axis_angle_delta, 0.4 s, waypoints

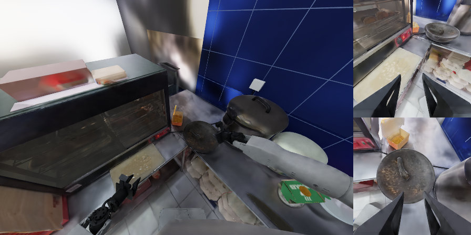R 585 -240 256, 66 22 -72, 44 -89 14, 43. L 304 309 213, 81 -30 -50, -34 -94 0, 49. Base. Camera 157 61 892, 69 0 -72, 0 -100 0

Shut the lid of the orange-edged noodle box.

right position: 0.0 0.0 -0.1; rotation: 0.69 -0.56 0.46 0.5; gripper: 4.5
left position: -0.1 0.0 -0.1; rotation: -0.18 -0.54 0.83 0.3; gripper: 5.0
base: 1.5 1.2 1.4
